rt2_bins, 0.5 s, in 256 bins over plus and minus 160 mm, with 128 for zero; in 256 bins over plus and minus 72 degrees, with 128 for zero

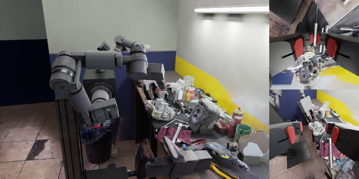R 375 -161 319, 31 76 -58, 92 -38 0, 106. L 492 186 36, 24 -28 -93, 76 64 0, 25. Base. Head 0 45. Camera 107 -1323 724, 13 93 -34, 99 -14 0

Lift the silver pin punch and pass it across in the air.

0 128 128 128 128 128 128 0 127 127 120 128 128 128 165 128 128 128 128 128
